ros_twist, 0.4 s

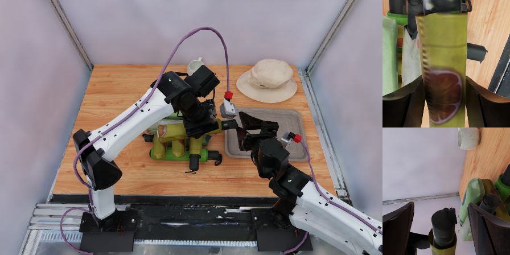R 274 -169 231, 99 5 -16, -16 -2 -99, 69. L 254 -18 226, 9 -38 -92, -99 -11 -5, 45. Camera -110 -2 859, 51 1 -86, -1 -100 -2

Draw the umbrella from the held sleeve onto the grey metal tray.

right_twist: {linear: {x: 0.010, y: 0.082, z: -0.003}, angular: {x: 0.04, y: -0.02, z: -0.01}}
right_gripper: {position: 0.056}
left_twist: {linear: {x: 0.000, y: 0.000, z: 0.000}, angular: {x: 0.00, y: 0.00, z: 0.00}}
left_gripper: {position: 0.024}
